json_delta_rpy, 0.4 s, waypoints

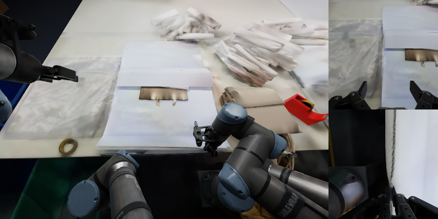R 180 -236 106, -19 0 -98, 98 -3 -19, 8. L 375 331 423, 49 -2 -87, -2 -100 1, 87. Camera 74 -7 751, 47 -2 -88, -3 -100 1

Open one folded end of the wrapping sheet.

{"right": {"position": {"x": -11.0, "y": 0.1, "z": -29.8}, "rotation": {"roll": 0.1, "pitch": 0.7, "yaw": 0.5}, "grip": 0.00}}
